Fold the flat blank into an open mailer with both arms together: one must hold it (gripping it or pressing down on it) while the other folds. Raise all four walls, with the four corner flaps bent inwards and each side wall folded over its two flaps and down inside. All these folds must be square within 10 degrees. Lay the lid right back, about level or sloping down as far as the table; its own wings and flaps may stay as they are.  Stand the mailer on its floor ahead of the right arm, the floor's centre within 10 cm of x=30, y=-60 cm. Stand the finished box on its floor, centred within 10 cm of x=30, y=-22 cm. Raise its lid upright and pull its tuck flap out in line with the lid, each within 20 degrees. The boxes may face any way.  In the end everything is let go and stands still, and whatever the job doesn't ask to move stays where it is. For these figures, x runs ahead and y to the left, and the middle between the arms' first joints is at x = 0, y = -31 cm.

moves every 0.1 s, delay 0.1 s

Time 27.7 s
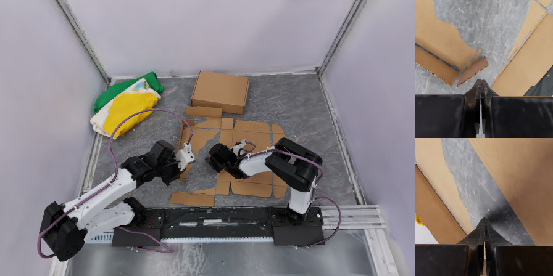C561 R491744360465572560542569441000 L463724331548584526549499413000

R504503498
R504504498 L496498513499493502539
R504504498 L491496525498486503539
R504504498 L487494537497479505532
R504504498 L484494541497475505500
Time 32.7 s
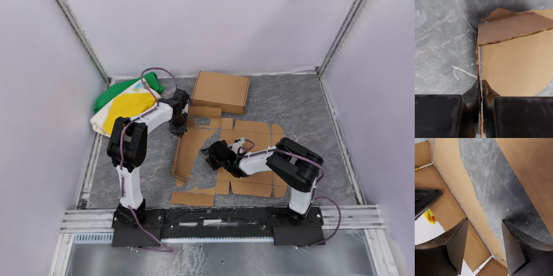C561 R489739363463567564538574444052 L460739386503597524600500490002

R514524483492497493500
R514524483492497493500
R514524483492497493500
R514524483492497493500
R514524483492497493500
R514524483492497493500
R514524483492497493500
R519510485492490492500
R524497487492483492500
R525494486493482492500
R523489492497479492500
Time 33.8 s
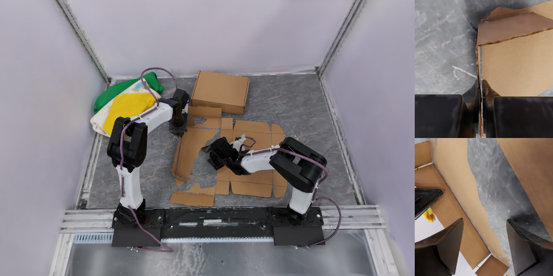C561 R492739363463570561543571444059 L460739386503597524599500490002

R514483499503476495500
R509480508507472497500
R509477517511471497500
R506474523514471498500
R507473528517471497500
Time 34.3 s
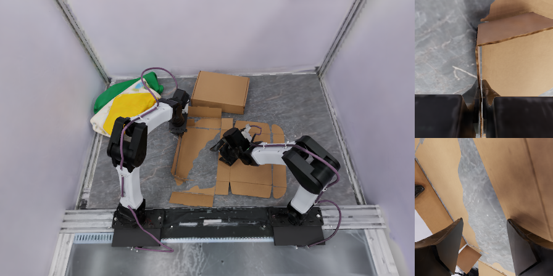C561 R501739364458576549564563456060 L460739387503597524599500489002

R506471532519471498500
R506471534520471499500
R502469537521471500500
R500467539523471501500
R498463541524470503500
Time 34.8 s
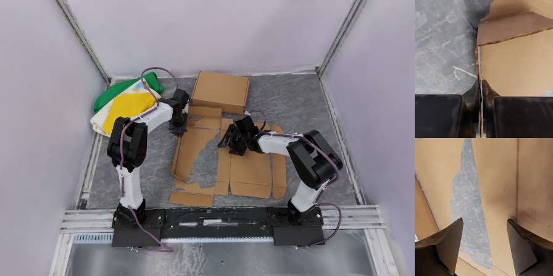C561 R510739371454579541580557482060 L460739387503597524599500488002

R496459544525470504500
R493457547526469505500
R490455549527469506500
R485455548528468508500
R482456548528468509500
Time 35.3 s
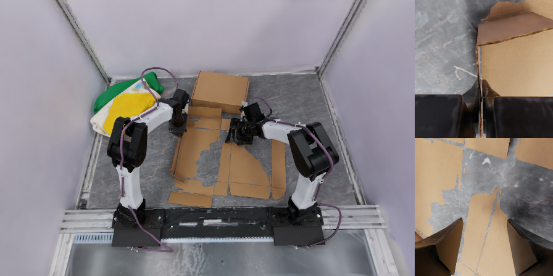C561 R518739379450581532587549512060 L459739386502597524599501488002

R480459547529469509500
R479461547529469509500
R478462547529469509500
R477462549529469509500
R477463550530470510500
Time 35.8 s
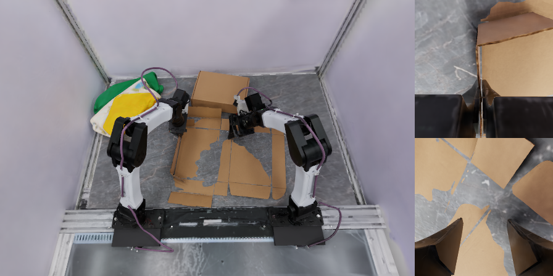C561 R520740387444580523579542544060 L459739386502597524599501488002

R477465549530470510500
R477464542526477511500
R478465541525479511500
R478466541525481510500
R478467543524481511500
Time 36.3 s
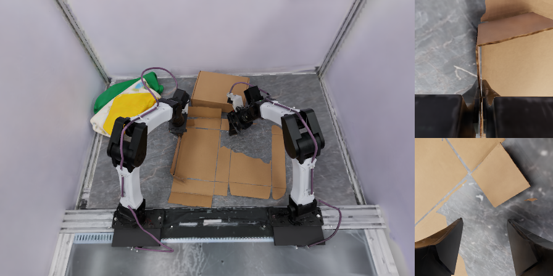C561 R520740393440579516564535569060 L459739386502597524599501488002

R478466540523486511500
R479467538522487512500
R479468537521488511500
R479468540521488511500
R479469542521488511500
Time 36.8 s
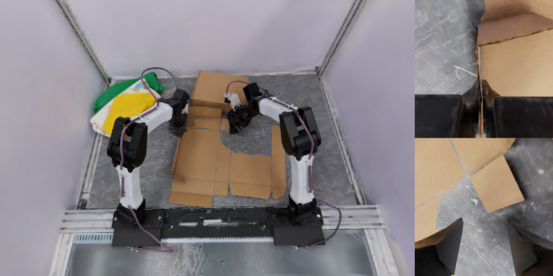C561 R520741396439578511552529580060 L459739386502597524599501489002

R479470540521488511500
R479469536520491512500
R479469534518493512500
R479469532517496513500
R479469532516497513500
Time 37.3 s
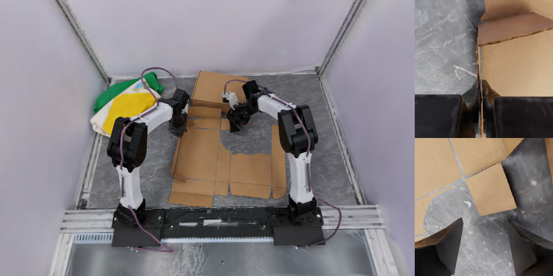C561 R520741398439579508544525586060 L459739386502597524599501489002

R479469532516498513500
R479468532516498513500
R479469532516499513500
R480471530515499512500
R484475526513499510500
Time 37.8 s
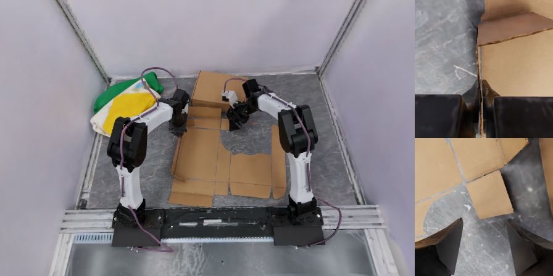C561 R518739400436576510542524587060 L459739386502597524599501489002

R488480521511500508500
R492484517509500505500
R495489513507501503500
R498491509505501502500
R499493506504501501500
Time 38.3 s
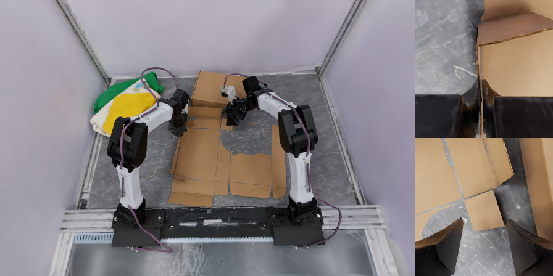C561 R515735405430570515539520590060 L459739386502597524599501489002

R500494503
R501496501
R501496499
R501497498
R502499498
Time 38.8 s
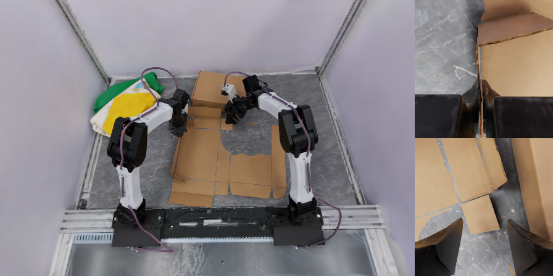C561 R514734407429569517540518590060 L459739386502597524599501489002

R502501497
R502504497
R502505497
R502505497
R502505497
R502505497
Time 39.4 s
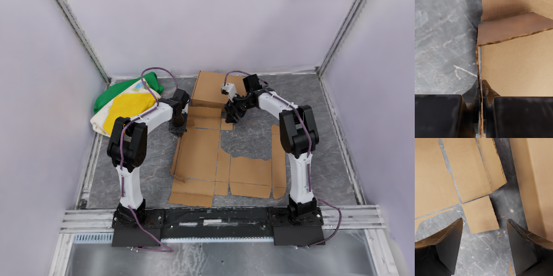C561 R514732407429568518540517590060 L459739386502597524599501489002

R501504498
R501503499
R501502500
R501502500
R499508499
R497515498
R495520498499500499500
R492524499
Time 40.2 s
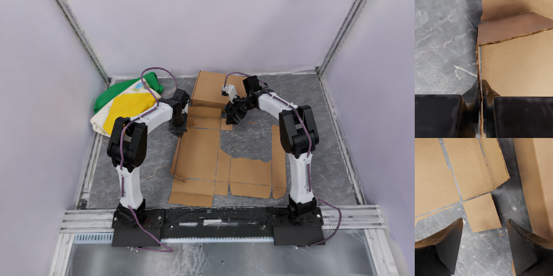C561 R515734405430569517540518590060 L459739386502597524599501489002

R491525502500501499500
R489530501
R489529496
R489526493
R491522490
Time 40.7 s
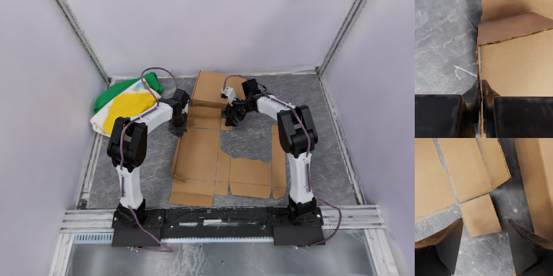C561 R514738405431570519541517589060 L459739386502597524599501489002

R492516491
R492513492
R491509491
R491502490
R492496489
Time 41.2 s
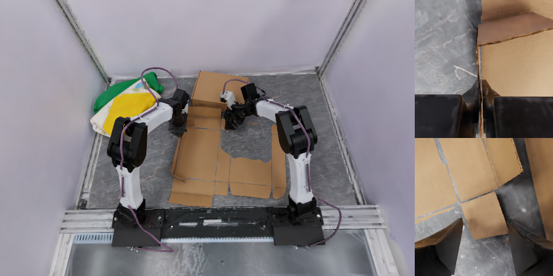C561 R514742403431570520542517589060 L459739386502597524599501489002

R492491488497499500500
R492486487497498500500
R493486484502492502500
R494488482507487503500
R494492481511482505500
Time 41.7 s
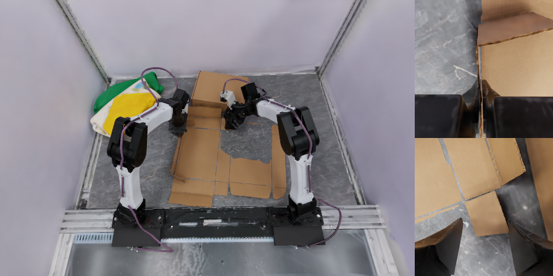C561 R514739402431570520542515590060 L459739386502597524599501489002

R493493484513480506500
R492492491514481507500
R492490494516481508500
R493488495517481508500
R494488496517482508500
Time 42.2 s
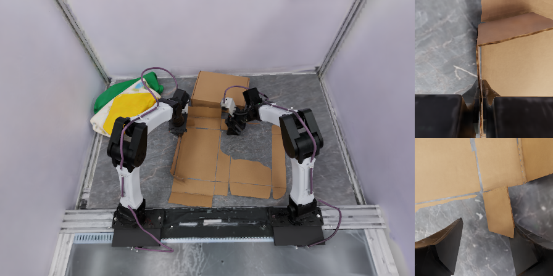C561 R514740395427567513525508597060 L459739386502597524599501489002

R494488499514486507500
R493489501510490506500
R493490502507493505500
R493491502505495505500
R494491502505495505500
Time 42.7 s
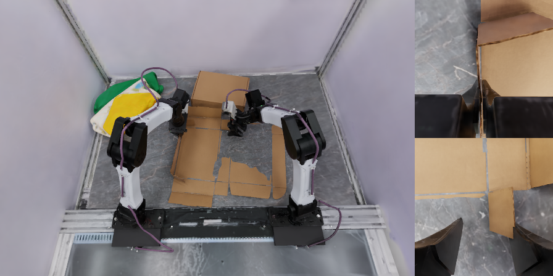C561 R514739394423563511514500599060 L459739386502597524599501489002

R494492502504496504500
R495493502504497504500
R497495501502498502500
R498497500
hold
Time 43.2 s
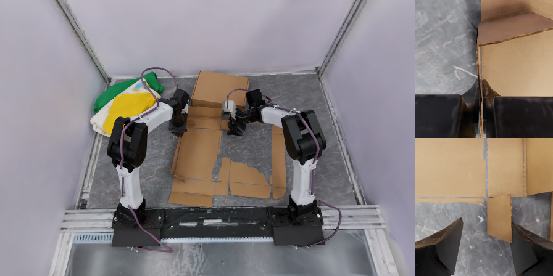C561 R513737394421560511511496599060 L459739387502597524599501489002

hold
hold
R500500500500500500460
R500500500500500500460
R500501500500500500460
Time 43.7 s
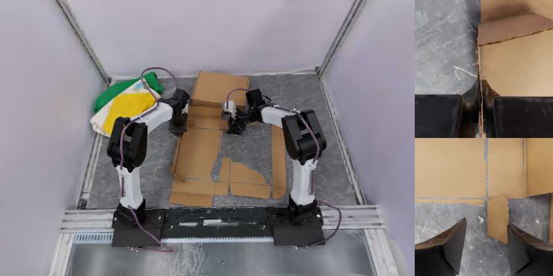C561 R513736394420559511510496599037 L459739387502597524599501489002

R500501500500500500477
R500500500500500500482
R500500500500500500494
hold
hold
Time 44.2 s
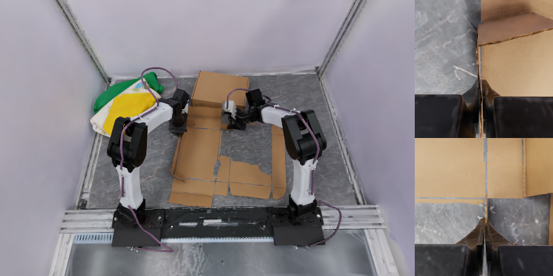C561 R513736394420559511510496599001 L459739387502597524599501489002

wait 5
R498499500498500493499
R495498500497500486499
R494497501497501479499
R492499501497501474499
R494505499496501473499
R494508499495501473499
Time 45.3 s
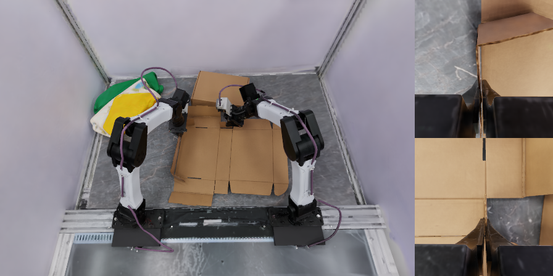C561 R511732395430571511510495599001 L459739387502597525599501490002

R495511499496500479499
R495512499496500479499
R495512499496500479499 L499501498
R496512499496500480499 L499501499
R498513498496501485499 L499501499
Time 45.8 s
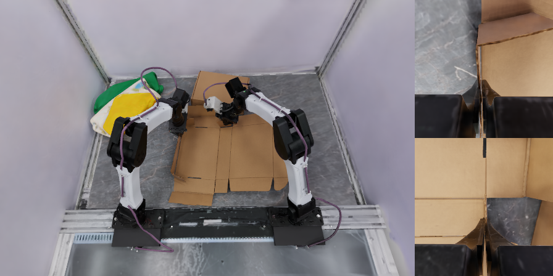C561 R509731396448585508508495600001 L459739387502597525599501490002

R501513497497501490500 L500501498
R502513496497501493499 L500501498
R501514497497501494499
R501514497497501494499 L499501499
R501513497497501495499 L498501499
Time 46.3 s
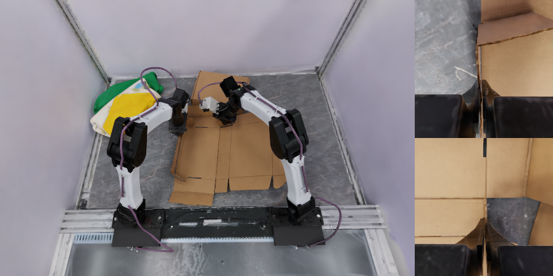C561 R508731396454588508507495600001 L459739387502597524600500490002

R502512497498501496499 L499501499
R502507497 L499501499
R502503498
R502501498 L499501499
R502501498
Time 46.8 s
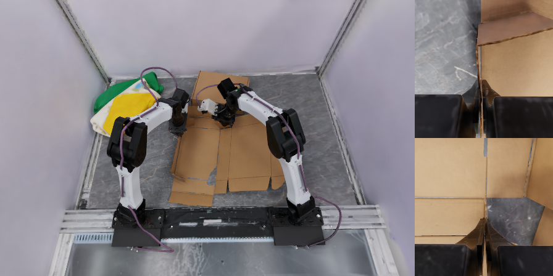C561 R508734396457590507508496600001 L459739387502597524599500489002

R502501498
R502501499
R502501499
R502501499
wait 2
R501501499500500500540
R501501499500500500540
R500501500500500501540
R499499502501500501514
R498498503501500502510
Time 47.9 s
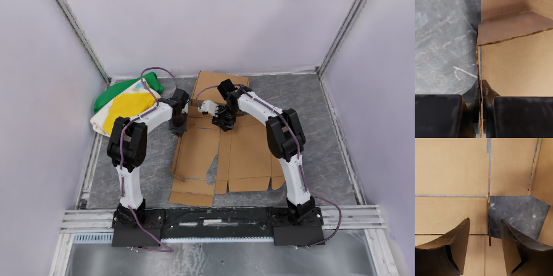C561 R509735394459591505508498600044 L459739387503597524599500489002

R498497503
R498498503
R498498503
R498498503
R504485501
R511472499
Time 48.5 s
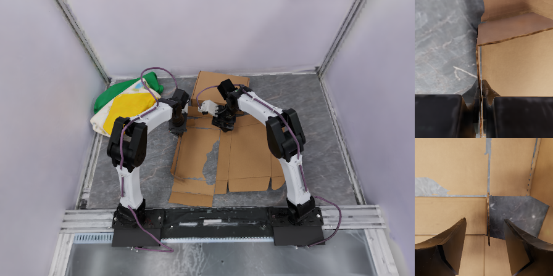C561 R509735395459591506508497600051 L459739387503597524599500489002

R518464496499504504500
R525455495498508506500
R529451495498514510500
R531456491495518513500
R531464487492521514500
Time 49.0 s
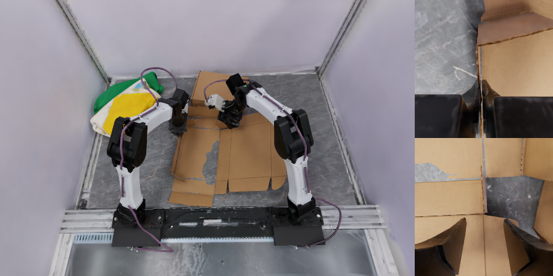C561 R516727395455589508517500599051 L459739387503597524599500489002

R529469488492522515500
R526471490492523516500
R525469491493523517500
R524466493494523517500
R524465494495523517500
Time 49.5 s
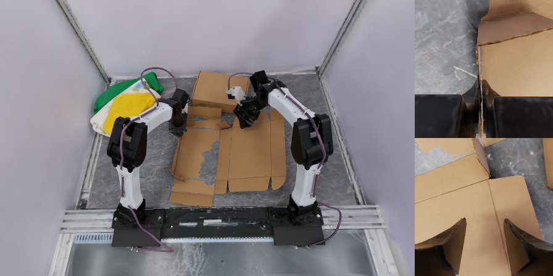C561 R530719391446583512544516589051 L459739387503597524599500489002

R523466494495522517500
R523467494495522517500
R523468493495522517500
R524469492494522517500
R524472489494522517500
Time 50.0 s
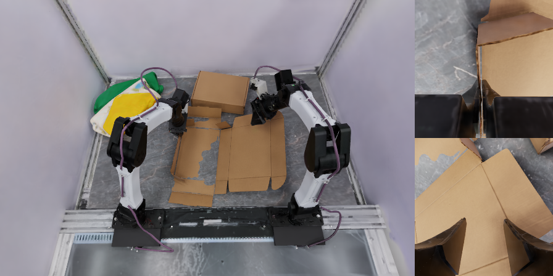C561 R542711388438575523564531570051 L459739387503597524599500489002

R523473488495522518500
R522477484495521519500
R521479483495520519500
R520480482496519520500
R519482481496519520500
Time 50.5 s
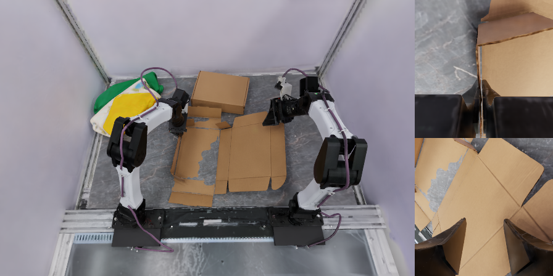C561 R554706383434567534574550545051 L459739387503597524599500489002

R519484480496519520500
R519484480497519520500
R519484481497518520500
R520485480497518520500
R520485480497518520500
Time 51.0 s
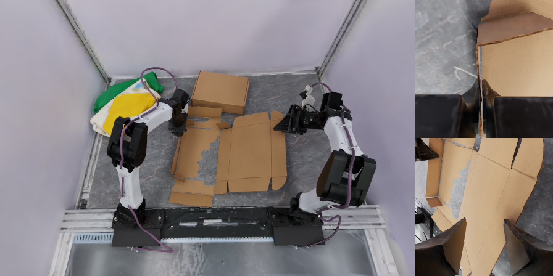C561 R564705374432556548570569519051 L459739387502597524599500489002

R520486479496518520500
R519488479496518520500
R517489480497517519500
R509491485498511515500
R503497489500506510500
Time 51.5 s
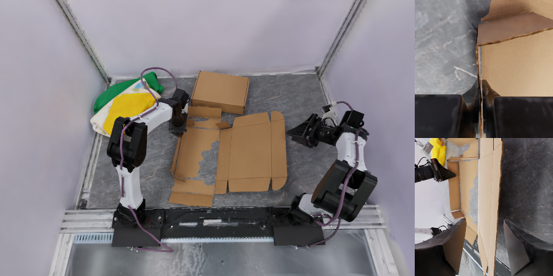C561 R574704366437547562556583495051 L459739387502597524599500489002

R498501493502501506500
R497506493502500504500
R499505494503500503500
R501503497504500501500
R501502497504499501500
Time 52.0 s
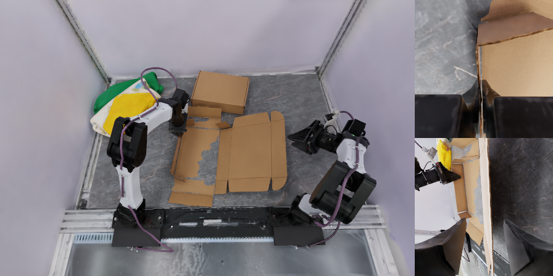C561 R574707363436544563550586489051 L459739387502597524599500489002

R501502497505499500500
R501503497505499500500
R500504497504498500500
R500501499505498500500
R500498500505498500500
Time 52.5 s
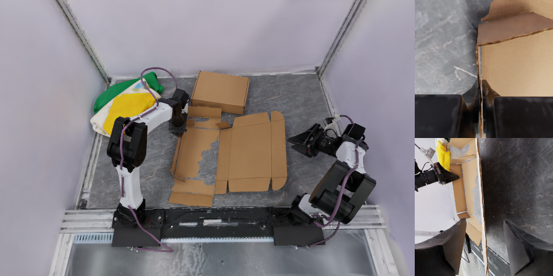C561 R575710361437544564549586489051 L459739387502597524599500489002

R500498500504498500500
R500497500504498500500
R500497500504498500500
R499497500503498501500
R500497500503499501500
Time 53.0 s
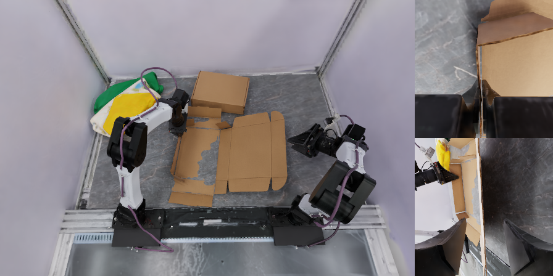C561 R575710361437543564550586491051 L459739387502597524599500489002

R499498500
hold
hold
hold
hold
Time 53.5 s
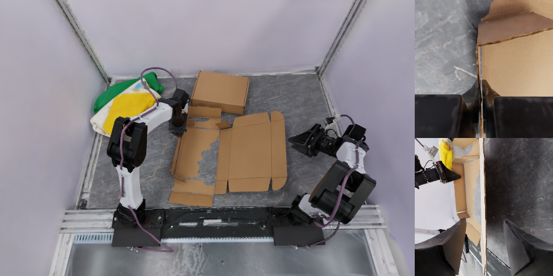C561 R575709361436541565549587493051 L459739387502597524599500489002

hold
hold
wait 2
R495504503499500498500
R490508506499500496500
R486511508499500496500
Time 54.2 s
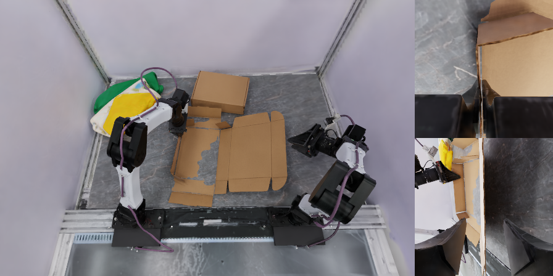C561 R574710362436541565549587494051 L459739387502597524599500489002

R486509509499501496500
R491507511500503496500
R497504510500504496500
R498503509500504496500
R498502509500503496500
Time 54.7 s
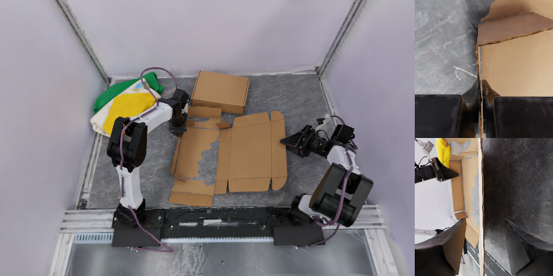C561 R568713363434542563549587494051 L459739387502597524599500489002

R496503508500503496500
R495504508499503497500
R496504508499503497500
R498503508500503497500
R500501507500503496500
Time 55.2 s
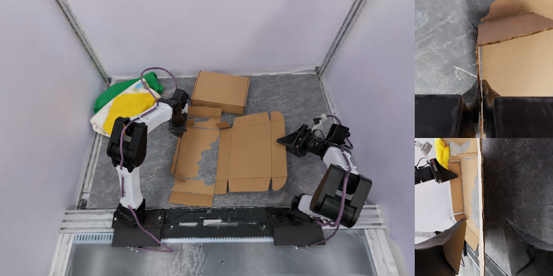C561 R566715364435542563550587494051 L459739387502597524599500489002

R502501505500503497500
R502500504500503497500
R502500504500503497500
R502500504500502497500
R502499503500502497500
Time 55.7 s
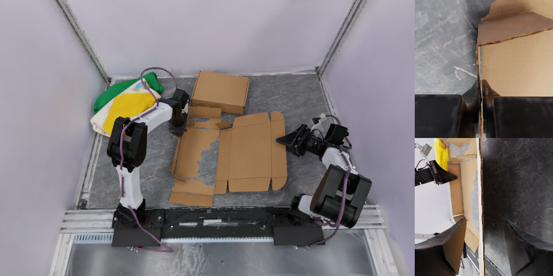C561 R565715365436542564550586493051 L459739387502597524599500489002

R502499503
R502499502
hold
hold
hold
